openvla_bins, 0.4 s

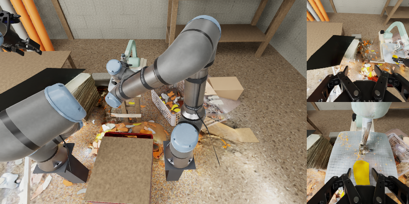R -193 -117 1045, 1 19 98, 100 1 -1, 71. L -607 -242 757, 3 22 98, 100 -5 -2, 88. Camera 738, 0 -64 -77

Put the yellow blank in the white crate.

128 127 127 128 128 128 90 128 128 128 128 128 128 255
